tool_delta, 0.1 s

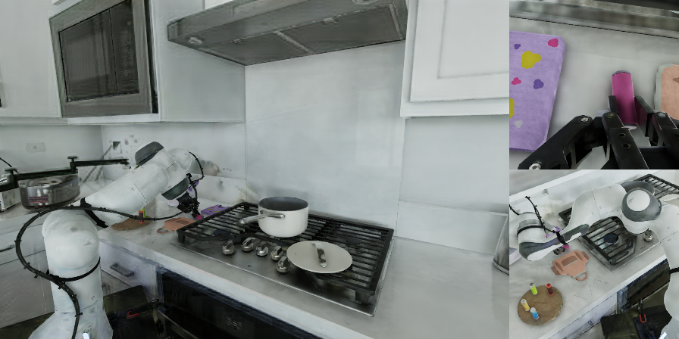R -302 445 1260, 63 72 -29, -42 -1 -91, 20. Camera 465, 0 17 99, 100 1 0

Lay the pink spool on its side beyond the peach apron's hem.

R499497502500504500480
